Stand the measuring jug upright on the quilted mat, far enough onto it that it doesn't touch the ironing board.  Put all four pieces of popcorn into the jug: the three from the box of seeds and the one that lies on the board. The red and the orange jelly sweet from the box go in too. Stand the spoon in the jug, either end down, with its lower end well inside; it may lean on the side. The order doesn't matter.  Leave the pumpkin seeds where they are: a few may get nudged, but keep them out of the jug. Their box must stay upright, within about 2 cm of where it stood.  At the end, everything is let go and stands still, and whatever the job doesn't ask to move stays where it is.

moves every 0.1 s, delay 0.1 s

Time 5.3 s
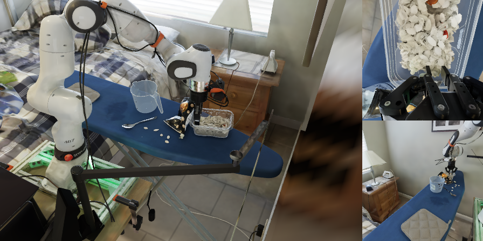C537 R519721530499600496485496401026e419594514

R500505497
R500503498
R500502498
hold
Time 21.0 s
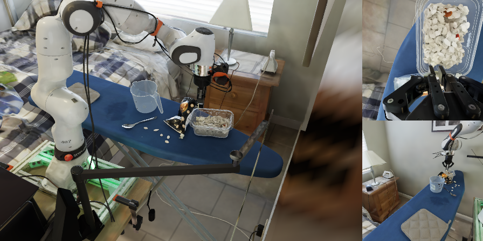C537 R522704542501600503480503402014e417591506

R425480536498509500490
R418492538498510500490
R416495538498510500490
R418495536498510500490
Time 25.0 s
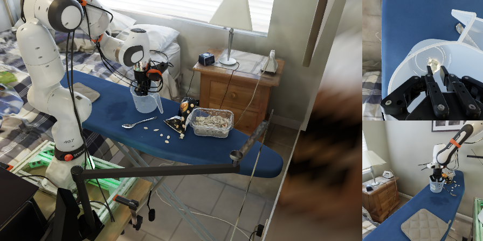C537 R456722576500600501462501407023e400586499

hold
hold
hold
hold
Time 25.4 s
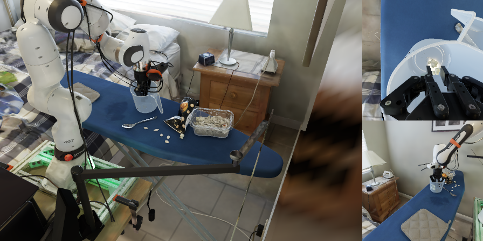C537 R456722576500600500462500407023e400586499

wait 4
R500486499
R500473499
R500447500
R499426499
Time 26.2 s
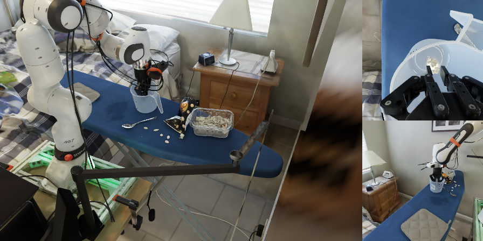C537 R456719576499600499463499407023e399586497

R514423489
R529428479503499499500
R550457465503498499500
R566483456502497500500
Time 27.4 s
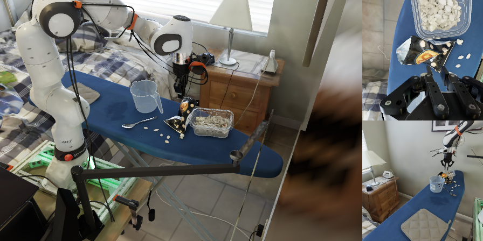C537 R504698546499600501467501406023e406587494

R554530483502497498500
R541537489502498498500
R527537496
R518534499
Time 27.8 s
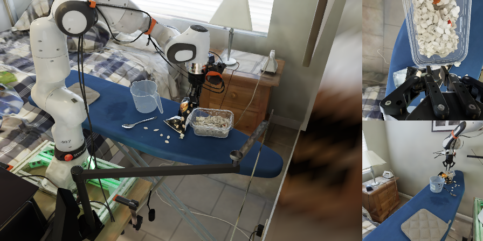C537 R517706540499600502469502405023e415590503

R513522500
R510511500502499498500
R509503500503500498500
R508500501504500498500
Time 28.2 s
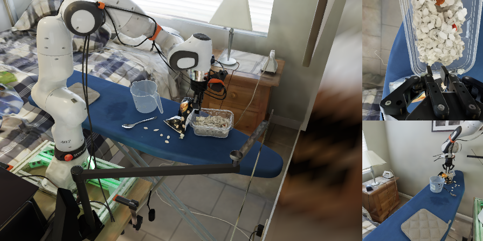C537 R519713540499600501469500405023e419592508

R507500500504500498500
R507500500503500498500
R505501499502500498500
R503501500
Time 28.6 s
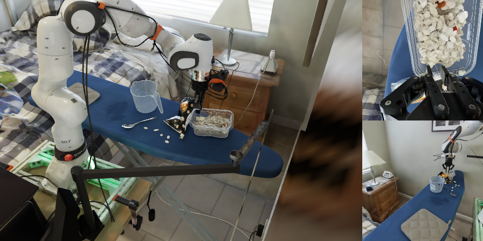C537 R521713540500600502469502405023e419592508

R501502501
R499502501
R498502501
R498501500
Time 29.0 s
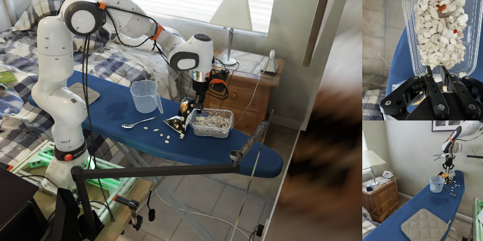C537 R522713540501600503469503405023e419592508

hold
hold
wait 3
R499507500
R499515500500500501500
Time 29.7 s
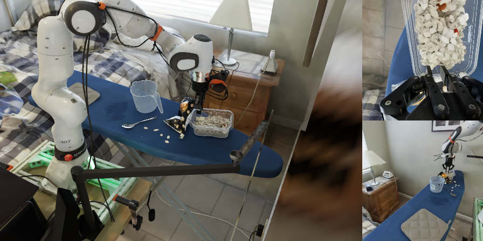C537 R521713540501600503469503405023e419592508

R499519500
R501521500
R502520500
R503518500
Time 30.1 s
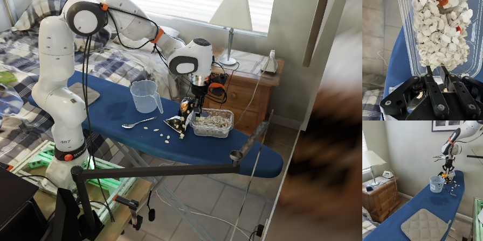C537 R521718540500600504469503405023e421593509

R503516500
R502515500
R502511500
R502507501
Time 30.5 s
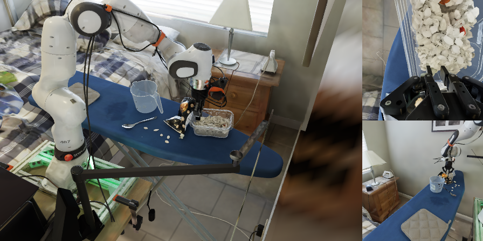C537 R521722540500600503469503405023e423595511

R502503501
R502501501
R502500501
R502500501
R502500501
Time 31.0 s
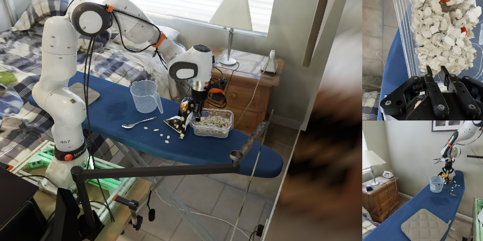C537 R521723540500600503469503405023e423595512

R502500501
R502500500
R502500500
R502500500
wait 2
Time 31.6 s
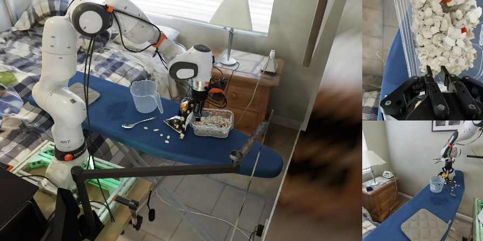C537 R521723540500600503469503405023e423595512

hold
hold
hold
hold
R499500500500500501477
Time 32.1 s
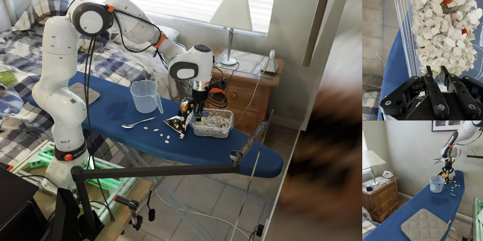C537 R521724540500600503469503405023e424595512

R499500500500500501477
R499500500499500501480
R499500500499500501490
R498501500499499501492
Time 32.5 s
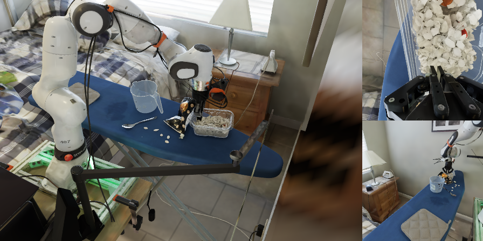C537 R522723540500600503469503405007e424595512

R497501500499500501495
R497501499499500501495
R497501499
R497501499
R498501499
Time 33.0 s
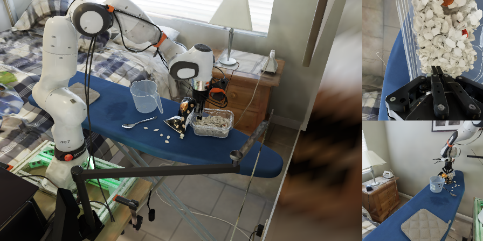C537 R522723540500600503469503405002e424595512

R497502498
R497502498
R498502499
R498502499
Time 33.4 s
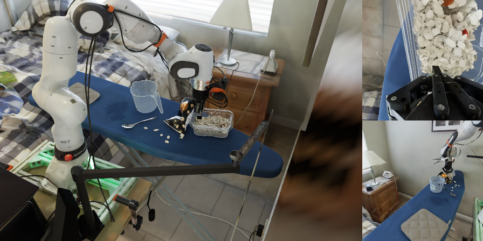C537 R522723540499600503469503405000e424595512

R499501499
hold
hold
R502492499
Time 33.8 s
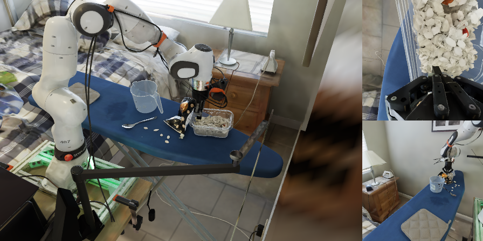C537 R521724540499600502470502405000e424596513

R503484498
R504465498
R505446499
R498428504502504499500
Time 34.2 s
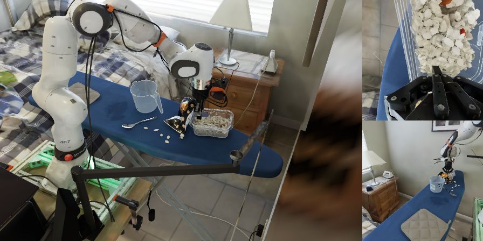C537 R521721539498600500470500405000e423595512

R490418510503508499500
R475432517503519499500
R464449522503529499500
R454469525502536499500
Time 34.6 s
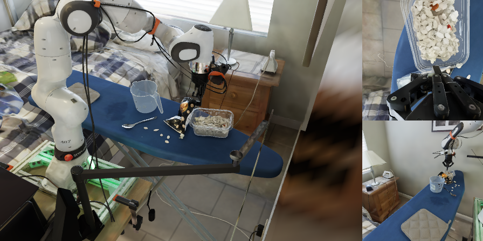C537 R519703542499600500458500409000e416591505

R448482527502539499500
R444487528502540499500
R444486528502541499500
R445485528502541498500
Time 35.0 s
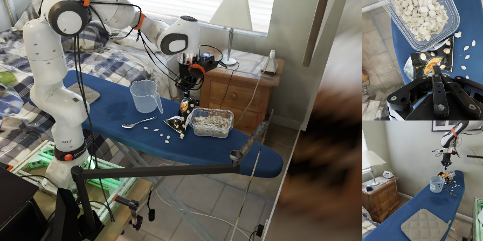C537 R505699550499600499426498433000e408587498

R445484527503541498500
R446484526503541498500
R447485525502541498500
R443485527502535498500
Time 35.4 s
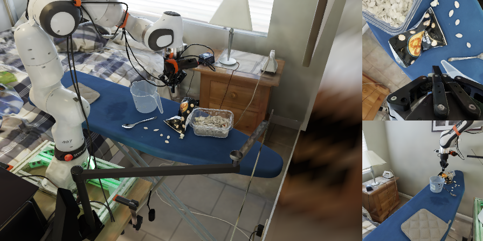C537 R490698558499600498404499470000e402586493

R438486530502528499500
R431490534502517499500
R426494536502509499500
R437512530503504499500
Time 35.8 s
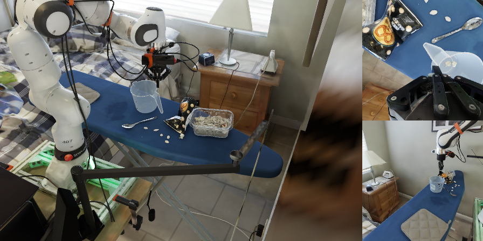C537 R471697568499600498400499497000e396585490

R451529523503502499500
R473544513504502499500
R489552508504502500500
R498547507504501500500
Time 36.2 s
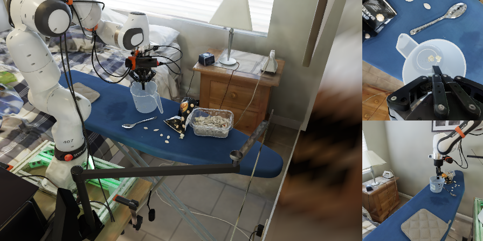C537 R456706574500600496400500499000e394585490

R502539508504501500500
R504529509504501500500
R504522509505501500500
R505512509505501500500
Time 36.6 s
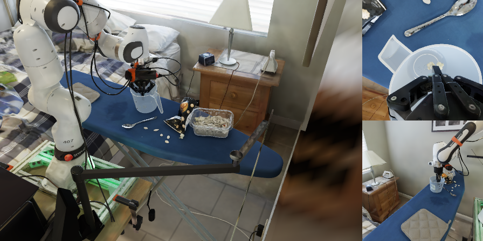C537 R455719573500600496400500499000e398586497

R505504508505501500500
R505499508505501500500
R504496508505501499500
R504495508505501499500
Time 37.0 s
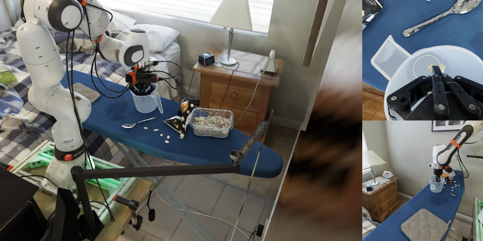C537 R455723573500600496400500499000e400586500

R504495508504501499500
R503496506503500500500
R502497503
R501497502
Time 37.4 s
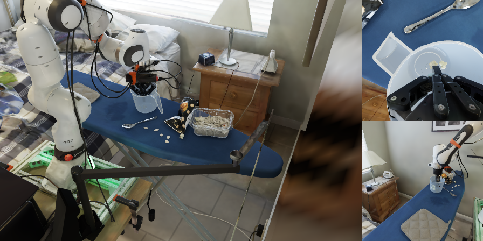C537 R456722575500600499400500500000e400586500

R501498501
R500498500
R500498500
hold
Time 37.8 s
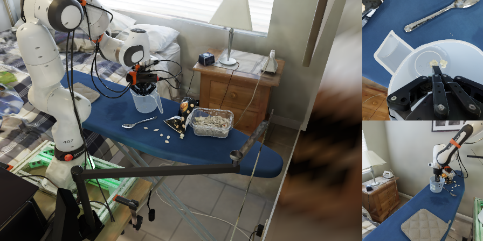C537 R456722576500600500400500500000e400586499

hold
hold
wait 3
R500487499
R500474499
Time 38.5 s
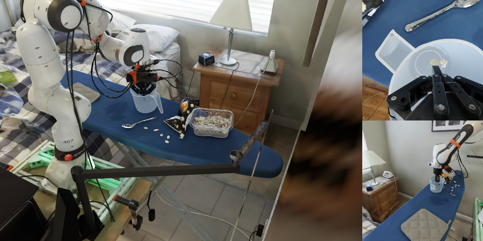C537 R456721576500600500400500500000e399586498

R500449499
R499430499
R509426493500496500524
R518431487500491499524
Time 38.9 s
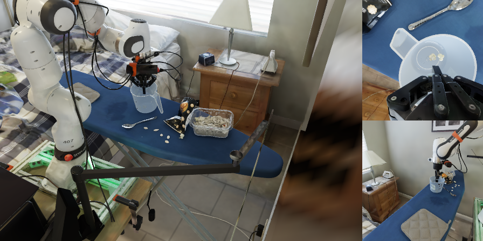C537 R457708576500600500400500499002e396585492

R536456476500480499520
R551480467499471499510
R563500460498465499500
R570510458496462498500
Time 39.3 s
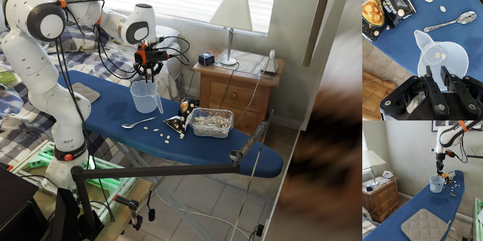C537 R467693571500600505402501479024e393585484

R573514459496461498500
R576515463496460497500
R578516465497460497500
R579516466497460497500
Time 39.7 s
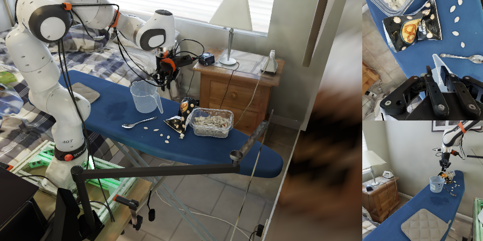C537 R486696557499600504418502442024e398586486

R579516468498461497500
R579516469498461498500
R569519475498465498500
R559523481498468498500
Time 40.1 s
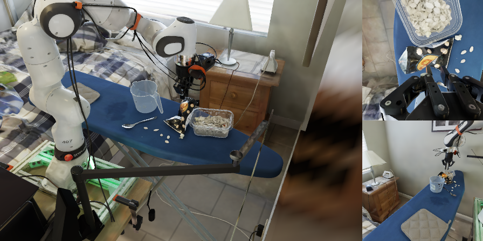C537 R507698545499600505448504415024e407587494

R544531489497478498500
R534538494497487499500
R523538498497494499500
R517536500498497499500
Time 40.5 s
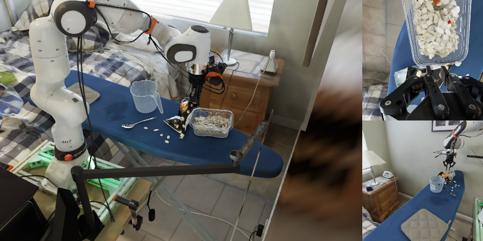C537 R518705540499600505468504405024e414590503

R513525501
R510515502
R508507503
R507504503
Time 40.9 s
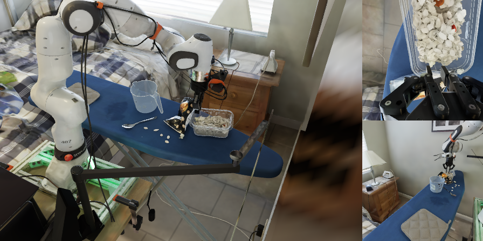C537 R520712539499600504470503405024e418592507

R506503503
R504503502
R502503501
R501502500
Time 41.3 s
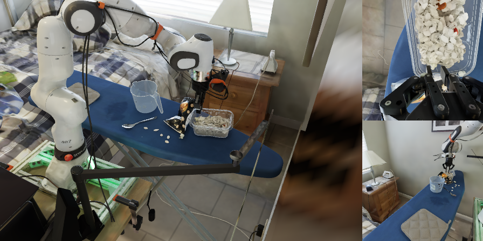C537 R521713540500600503470503405024e419592508

hold
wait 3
R498507499499498500500
R497515499499496499500
R497520498499495499500
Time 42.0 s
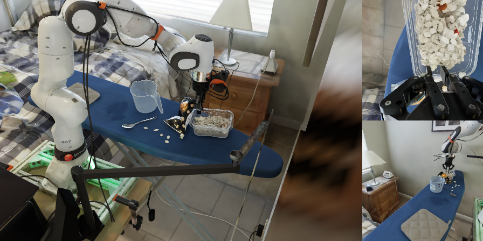C537 R522714540500600503471503404024e420593509

R495523497499495499500
R495520497499496500500
R496516498
R496512499
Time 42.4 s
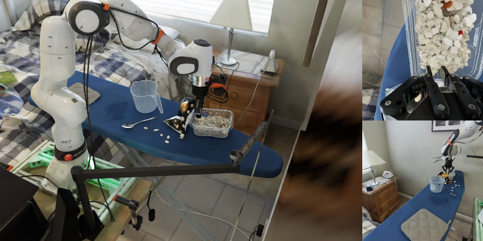C537 R521719540500600502475502403024e421594511

R497511499
R497511499
R497512499e505501496
R496510499e504500495
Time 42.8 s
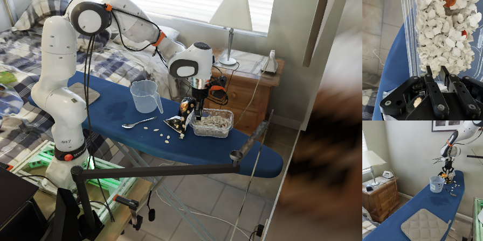C537 R521722540500600502476502403024e423595512

R496506498
R497503496
R497501497
R496500497
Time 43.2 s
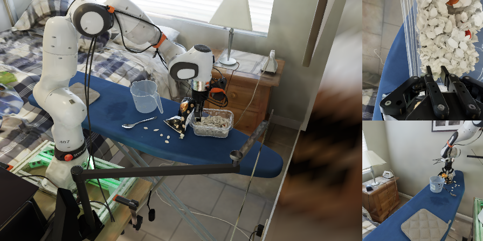C537 R521724540500600503475503403024e424595512

R496500497
R496500497
R497499497
R497498498
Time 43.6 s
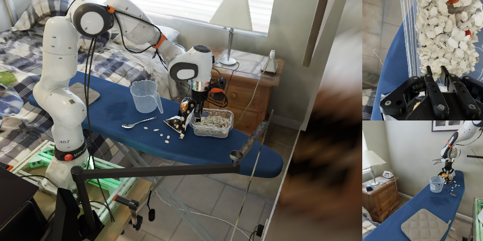C537 R521725540500600502476502403024e424595512

R497498498
R498498499
R498498499
R500498500
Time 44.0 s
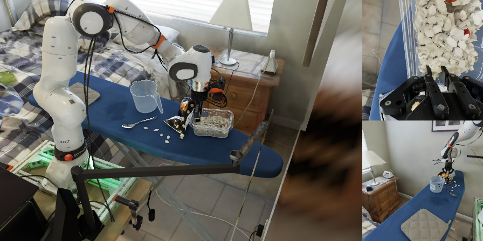C537 R520725539500600501476501403024e424595511

hold
hold
hold
hold
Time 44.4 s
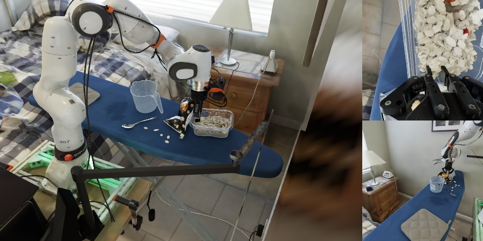C537 R520724539500600502476502403024e423595511

hold
R500500500500500500477
R500500500500500500477
R500501500500500500480
R500500500500500500489
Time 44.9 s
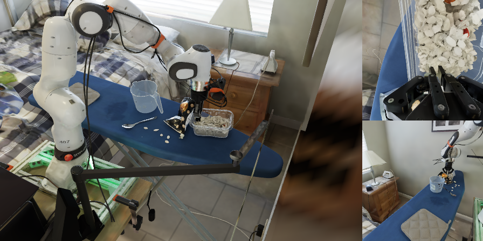C537 R520724539500600502476502403012e423595511

R500500500500500500489
R500500500500500500489
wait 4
R501494500
R503488500
R503478500
R503469499
R502468499
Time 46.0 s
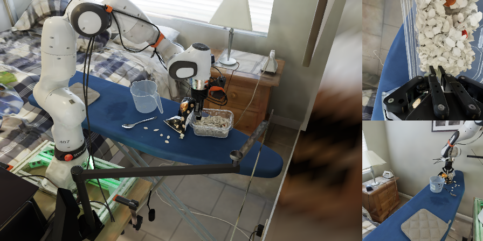C537 R521721539502600502476502403012e422594510

R500470499
R499479499
R498488499
R498495499
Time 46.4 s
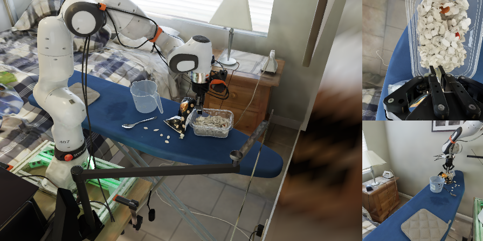C537 R522714539503600503476503403012e420592507

R498498499499500503490
R498499499499500503490
hold
hold
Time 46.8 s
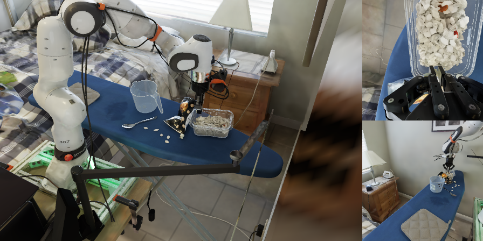C537 R521713539501600503476503403012e419592506

R501500502
R501501502
R502502501
R502503500
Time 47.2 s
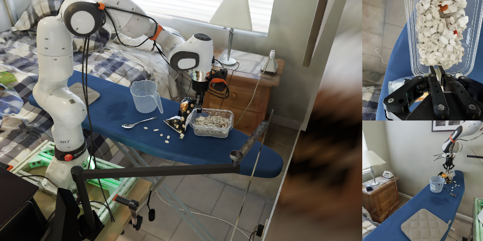C537 R521712539500600502476502403012e419592507

R502502500
hold
hold
hold
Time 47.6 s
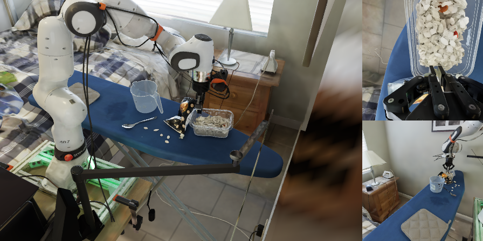C537 R522713539500600502476502403012e420592507

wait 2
R499486501
R499472501
R489460506500507500490
R479452510500515500490
